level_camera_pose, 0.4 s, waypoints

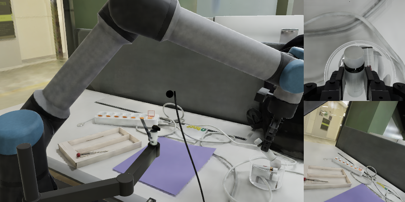R 361 426 815, -22 98 3, 50 8 86, 22. Camera 566, 0 33 94, 100 0 0
R590607454478598503550508586022

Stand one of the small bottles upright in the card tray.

R566608479451585520541502591000
